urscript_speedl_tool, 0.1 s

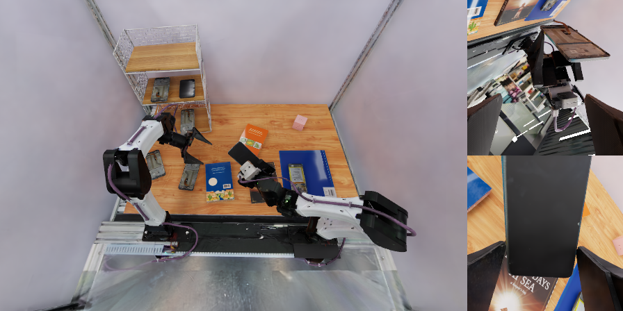R 82 715 363, -39 26 88, 70 -54 47, 76. L -130 661 407, 84 53 -5, 44 -64 63, 84. Camera 864, -1 86 51, 100 1 0

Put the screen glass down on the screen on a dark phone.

speedl(in_tool([0.092, -0.067, 0.061, 0.08, 0.52, -0.45]), a=5) # right
rq_move(70) # right
speedl(in_tool([0.000, 0.000, 0.000, 0.00, 0.00, 0.00]), a=5) # left
rq_move(0) # left
